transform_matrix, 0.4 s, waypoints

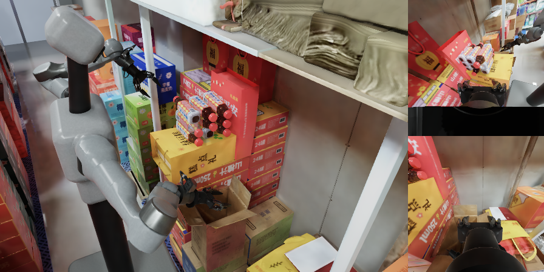R 470 -261 486, 86 5 -50, 3 -100 -4, 75. L 367 320 771, 55 -51 -67, -82 -48 -31, 89. Camera -7 -1054 1428, 36 75 -55, 90 -43 0
right matrix: 0.503 0.033 0.864 0.470 -0.021 -0.999 0.050 -0.261 0.864 -0.043 -0.501 0.486; gripper: 0.075
left matrix: 0.163 -0.822 0.545 0.367 -0.718 -0.478 -0.506 0.320 0.677 -0.309 -0.668 0.771; gripper: 0.089

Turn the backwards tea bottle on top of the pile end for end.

right matrix: 0.748 0.039 0.663 0.486 -0.018 -0.997 0.079 -0.220 0.664 -0.071 -0.745 0.472; gripper: 0.074
left matrix: -0.055 -0.905 0.421 0.406 -0.831 -0.192 -0.522 0.257 0.553 -0.379 -0.742 0.822
